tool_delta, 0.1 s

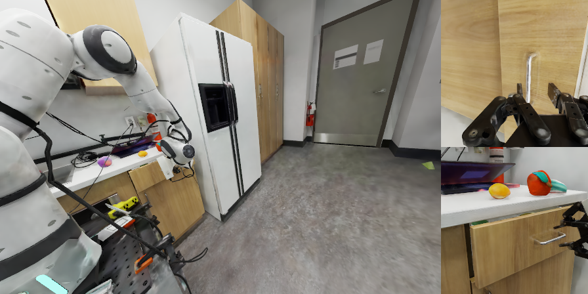R -408 344 780, -65 47 60, -34 -89 32, 45. Camera 452, -5 31 95, 99 15 0

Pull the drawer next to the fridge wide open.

R498492528505500499460
